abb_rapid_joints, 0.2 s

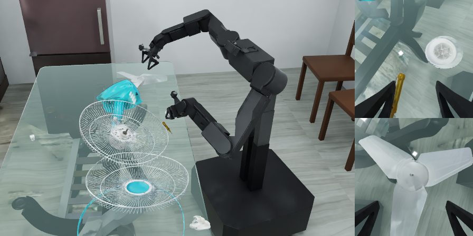R joints -64 93 87 -73 -88 24 33, 357 -633 118, 55 5 -84, 10 -100 0, 99. L joints 37 -10 -67 102 28 -1 -64, 364 -126 50, 36 -58 -73, -93 -32 -20, 59. Camera 907 1487 1201, -28 -78 -56, -94 34 0
T_ROB_R: MoveAbsJ [-63.9,92.7,87.1,-73.4,-87.7,24.1,32.8], vmax, fine, tool0;
T_ROB_R: g_MoveTo 99.2;
T_ROB_L: MoveAbsJ [37.4,-10.4,-66.9,102.5,28.0,-1.0,-63.9], vmax, fine, tool0;
T_ROB_L: g_MoveTo 59.1;

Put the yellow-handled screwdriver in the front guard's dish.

T_ROB_R: g_MoveTo 99.6;
T_ROB_L: MoveAbsJ [37.9,-13.3,-66.6,104.5,26.5,-1.6,-63.1], vmax, fine, tool0;
T_ROB_L: g_MoveTo 58.9;
